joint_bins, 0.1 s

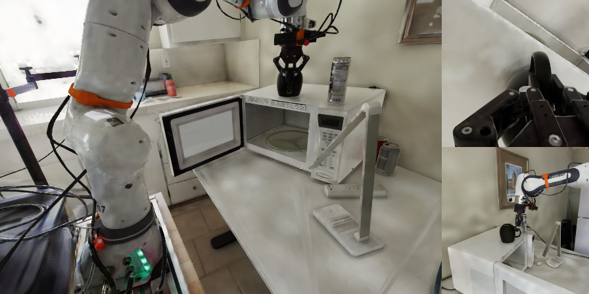R joints 19 23 -3 -77 5 108 -33, 681 222 390, 9 10 -99, -74 68 0, 19. Camera 48 -470 535, 37 83 -42, 90 -44 -8

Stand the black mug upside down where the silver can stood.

128 110 126 105 128 135 131 0
